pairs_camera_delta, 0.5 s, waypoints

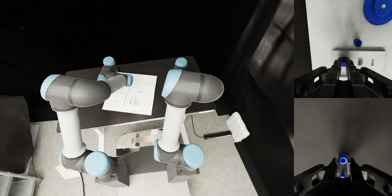R 232 -80 1277, 2 54 84, 99 11 -10, 14. L -245 -91 1292, 3 54 84, 99 11 -10, 9. Camera 1076, -2 -53 -85

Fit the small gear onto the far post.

R: position x=-1 y=-8 z=-12 rotation rx=+0.5 ry=-0.2 rz=+0.0 grip=-14 | L: position x=-1 y=-6 z=-10 rotation rx=+0.1 ry=+0.1 rz=+0.0 grip=+13
